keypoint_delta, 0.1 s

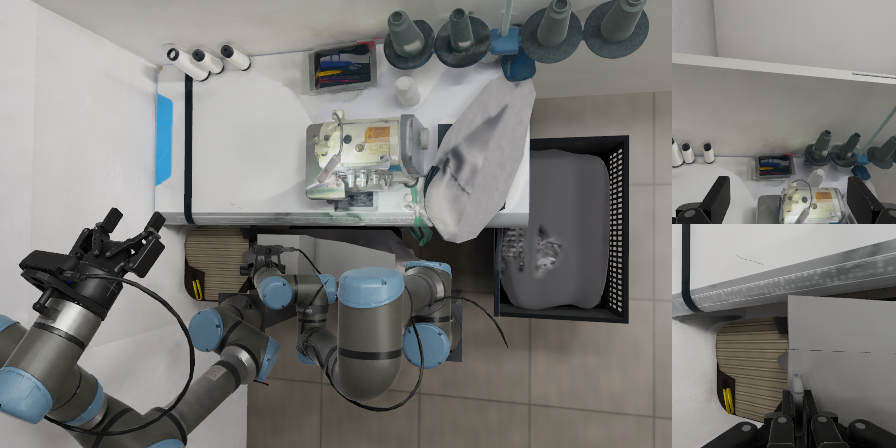R -649 1387 -77, -52 83 21, 85 53 0, 9. L -528 683 39, 15 56 82, 99 -14 -9, 87. Camera 1655, -28 96 3, 96 28 0

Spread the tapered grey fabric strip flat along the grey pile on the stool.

R463551502498497500482489500 L500500500500500500500500500
